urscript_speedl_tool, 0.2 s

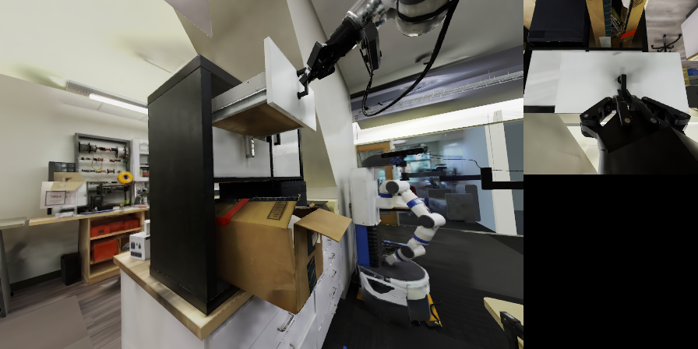R 151 -313 505, -69 49 53, -61 1 -80, 12. Camera 370, 0 -5 100, 100 5 0

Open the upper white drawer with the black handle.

speedl(in_tool([0.004, 0.000, -0.008, 0.01, 0.00, 0.01]), a=5)
rq_move(254)
